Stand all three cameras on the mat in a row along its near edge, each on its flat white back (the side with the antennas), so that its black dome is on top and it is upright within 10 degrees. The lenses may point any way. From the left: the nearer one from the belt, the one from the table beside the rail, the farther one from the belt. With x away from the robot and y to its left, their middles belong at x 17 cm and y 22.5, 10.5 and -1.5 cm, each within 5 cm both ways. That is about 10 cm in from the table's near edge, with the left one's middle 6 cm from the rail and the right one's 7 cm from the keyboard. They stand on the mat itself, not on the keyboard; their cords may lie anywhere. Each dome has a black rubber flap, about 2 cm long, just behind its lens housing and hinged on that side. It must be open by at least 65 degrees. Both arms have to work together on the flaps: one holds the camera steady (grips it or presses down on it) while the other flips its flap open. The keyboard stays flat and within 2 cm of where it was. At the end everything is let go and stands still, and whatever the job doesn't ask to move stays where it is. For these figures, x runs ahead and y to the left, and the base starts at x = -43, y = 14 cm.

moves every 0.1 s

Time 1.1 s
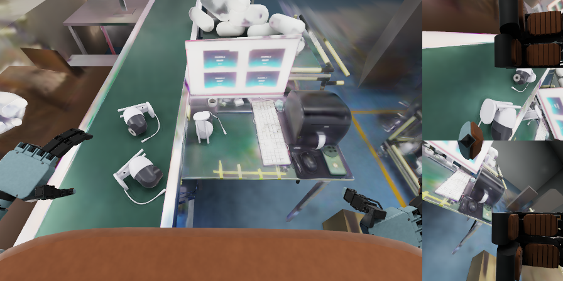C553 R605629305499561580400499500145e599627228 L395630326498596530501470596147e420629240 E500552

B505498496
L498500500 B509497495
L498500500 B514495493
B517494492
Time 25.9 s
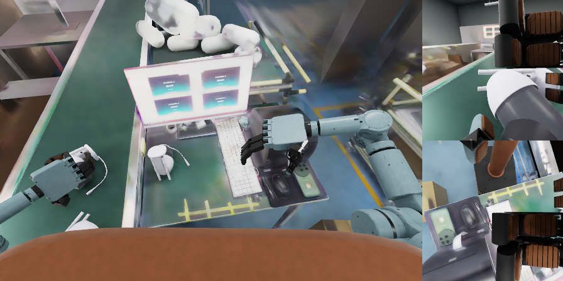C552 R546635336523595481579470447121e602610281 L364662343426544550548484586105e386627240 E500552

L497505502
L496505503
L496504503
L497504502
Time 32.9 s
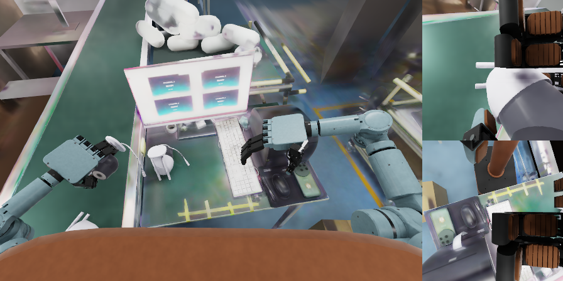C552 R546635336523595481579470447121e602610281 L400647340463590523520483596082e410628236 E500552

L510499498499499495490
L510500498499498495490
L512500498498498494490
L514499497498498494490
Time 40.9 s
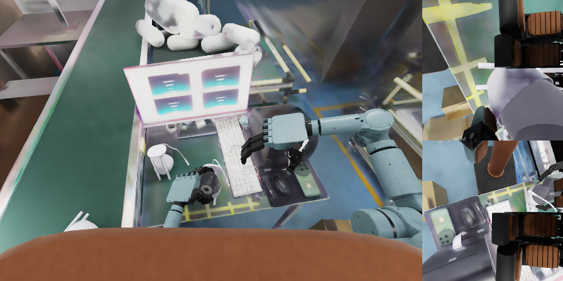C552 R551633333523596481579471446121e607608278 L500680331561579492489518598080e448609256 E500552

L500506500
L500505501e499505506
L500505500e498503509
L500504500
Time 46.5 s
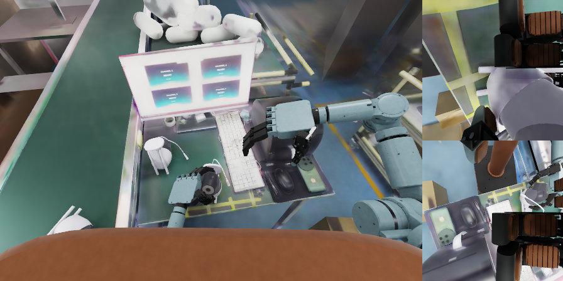C552 R549622336523596482580471447121e606606285 L499681333560580497484515598080e442612265 E500552

L500500500
L500500500
hold
hold
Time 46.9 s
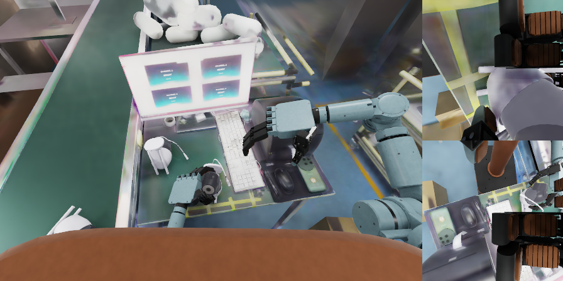C552 R549622336523596482580471447121e606606285 L499681333560580497484515598080e442612265 E500552

hold
hold
hold
R496502501500499501500e498500501
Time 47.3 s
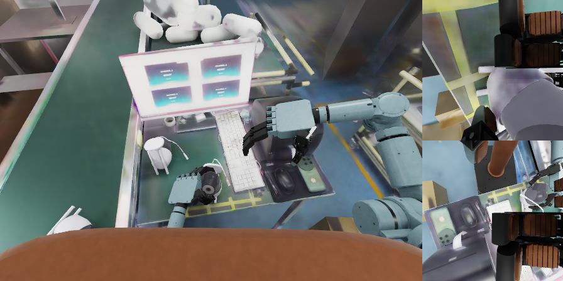C552 R549622336523596481580471447121e606606285 L499681333560580497484515598080e442612265 E500552

R486508505500498502500e494498503
R474517509499498503500e489497504
R466525510499497503500e485495506
R462531509499497502500e482494506
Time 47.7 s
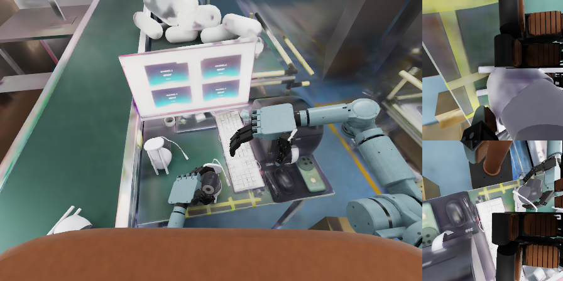C552 R538630341520596482583474450122e602604287 L499681333560580497484515598080e442612265 E500552

R462536506e481493506
R466539503499499499500e481493505
R474539501499499497500e483493505
R481532499499500497500e486494504
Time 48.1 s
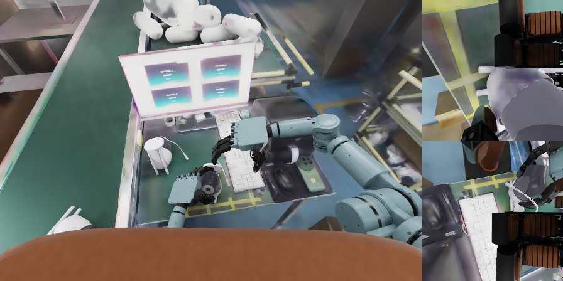C552 R525646342522596482583472451122e595601289 L499681333560580498484515598080e442612265 E500552

R489520498499500498500e492496502
R496508498e497498501
hold
hold
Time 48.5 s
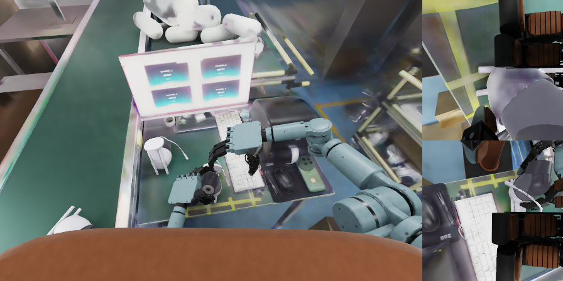C552 R523650342523595482582470452122e593600290 L499681333560580498484515598080e442612265 E500552

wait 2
R500501500
R501502500
R501502500
R501503500
R501503501
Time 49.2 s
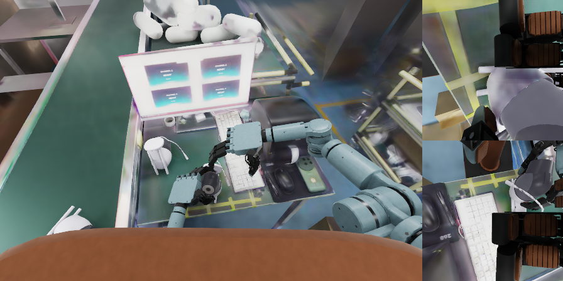C552 R523651342524595482582470452122e593600290 L499681333560580498484515598080e442612265 E500552

R501502501500501499500
R500502500
R500503500
R501503500
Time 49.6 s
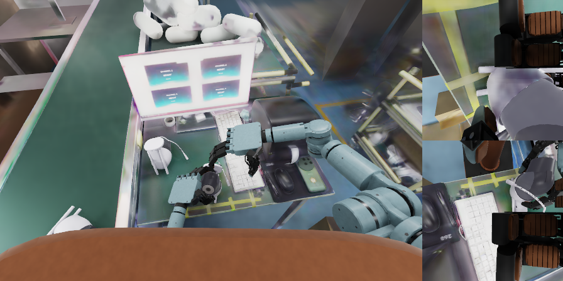C552 R523651342524595482582470451122e593601289 L499681333560580498484515598080e442612265 E500552

R501503500
R501503500
R501502500
R500502501500501500500
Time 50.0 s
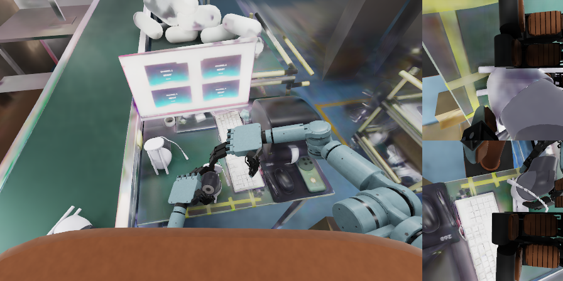C552 R524652342524595482582470451122e593601289 L499681333560580498484515598080e442612265 E500552

R500503501
R501503500
R501502500
R501503500
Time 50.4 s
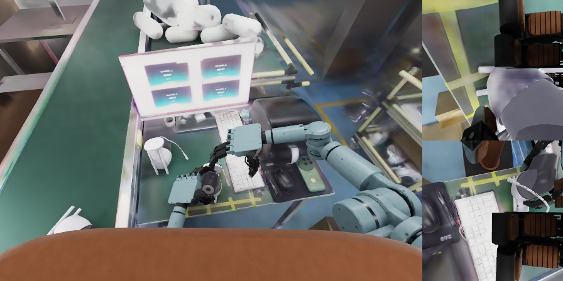C552 R524653342524595482582470450122e593601289 L499681333560580498484515598080e442612265 E500552

R501503500
R500502500
R500502500500501500500
R501503500
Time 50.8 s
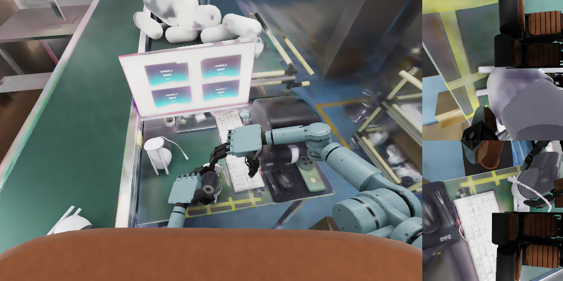C552 R524654342524595482581470450122e593601289 L499681333560580498484515598080e442612265 E500552

R501503500
R501503500
R500503499
R500502499
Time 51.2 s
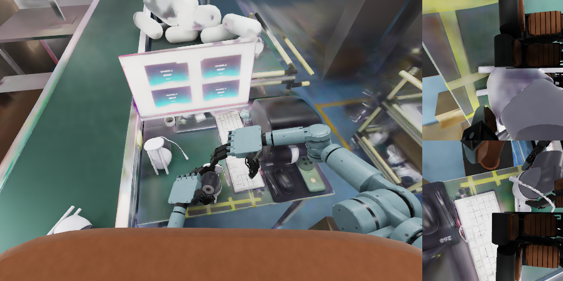C552 R524655342524595481581470450122e593601289 L499681333560580498484515598080e442612265 E500552

R500502499
R500502499
R500502499
R500502499
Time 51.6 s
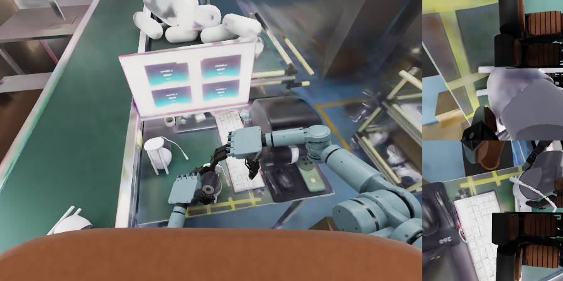C552 R524656342524595481581470450122e593602288 L499681333560580498484515598080e442612265 E500552

R500503498
R500502499
R500502499
R500502498
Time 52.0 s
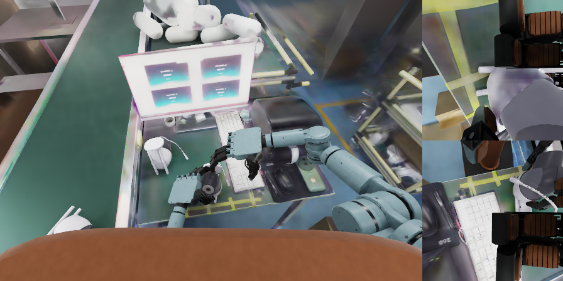C552 R524656341524595481581470450122e593602288 L499681333560580498484515598080e442612265 E500552

R500502498
R500502499
R500502499
R500502499
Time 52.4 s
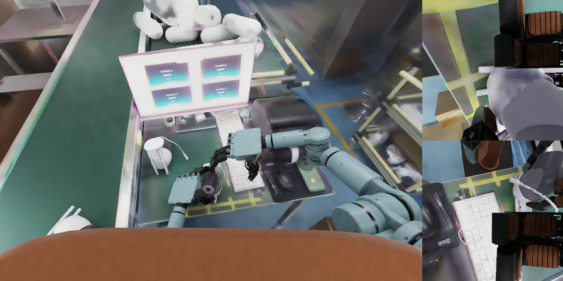C552 R524656341523595482581470450122e593603287 L499681333560580498484515598080e442612265 E500552

R500500500
R500500500
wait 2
R500500499
R500500498
R500500498
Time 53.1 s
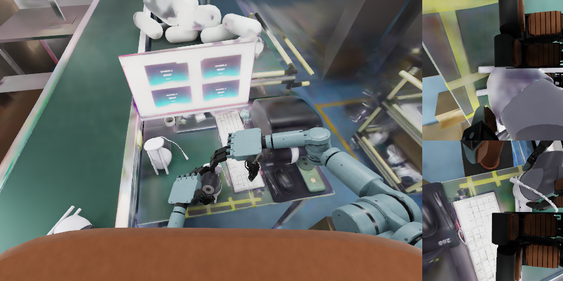C552 R524656341523596482581471449122e593603287 L499681333560580498484515598080e442612265 E500552

R500500497
R499500497
R499500498
R500499498
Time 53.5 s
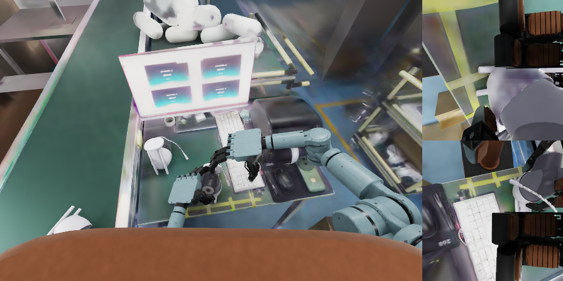C552 R524656340523596482581471449122e593605286 L499681333560580498484515598080e442612265 E500552

R500499498
R500500498
R500500497
R500499497
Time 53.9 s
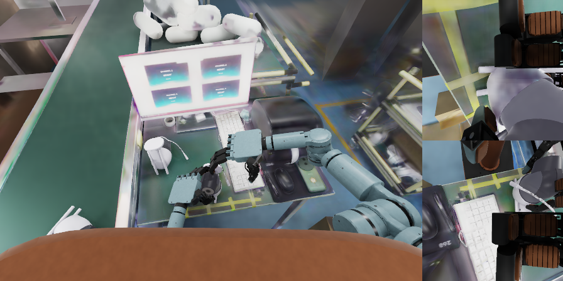C552 R524656339523596482581471449122e594606285 L499681333560580498484515598080e442612265 E500552

R499499498
R499500498
R500500497
R500500497
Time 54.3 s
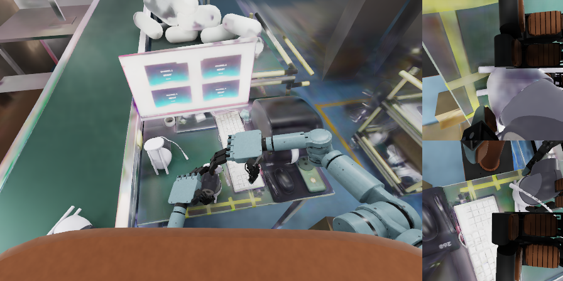C552 R524655338523596482581471449122e594607284 L499681333560580498484515598080e442612265 E500552

R500500498
R500500498
R499500497
R499500497
